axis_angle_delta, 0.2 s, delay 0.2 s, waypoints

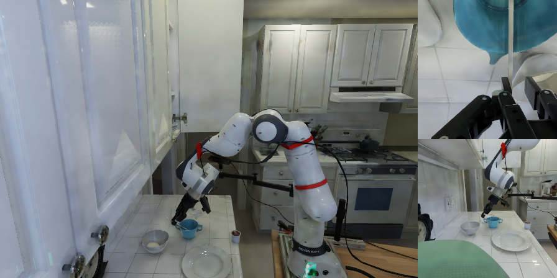R 602 -96 97, 56 19 -81, -30 95 2, 24. Camera 261 850 758, 17 -96 -23, -99 -17 0

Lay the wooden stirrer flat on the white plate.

position: 0.8 -0.2 -0.5; rotation: -0.41 -0.69 -0.59 1.4; gripper: 2.5
